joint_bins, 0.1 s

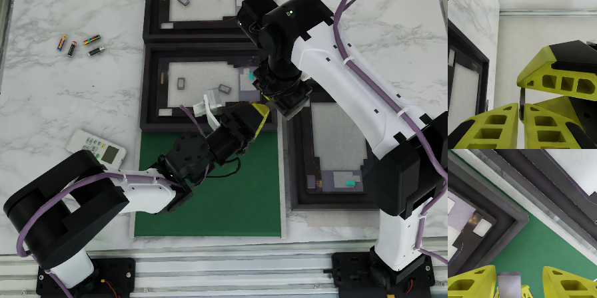R joints 35 116 113 -89 0 84, 312 -96 155, -4 -2 -100, -78 -63 4, 35. L joints -50 107 36 70 0 -89, 299 -69 151, 63 -78 -3, 1 -3 100, 3. Camera -1 -2 856, 30 2 -95, -2 -100 -3

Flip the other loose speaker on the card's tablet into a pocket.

128 128 128 128 128 127 98 128 128 128 128 128 128 0
